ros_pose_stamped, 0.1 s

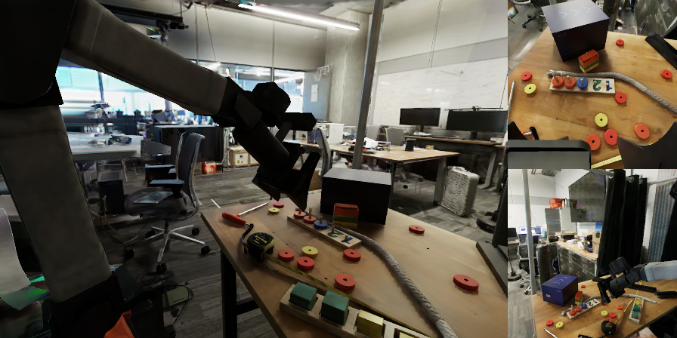R 388 5 131, 74 -5 -67, -6 -100 0, 74. Camera -2 -329 316, 64 74 -22, 76 -65 1
pose: {position: {x: 0.3882, y: 0.0051, z: 0.1309}, orientation: {x: 0.912, y: -0.027, z: 0.409, w: 0.014}}
gripper: {position: 0.0740}

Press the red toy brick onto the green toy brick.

pose: {position: {x: 0.3538, y: 0.0009, z: 0.1484}, orientation: {x: 0.903, y: -0.088, z: 0.418, w: 0.043}}
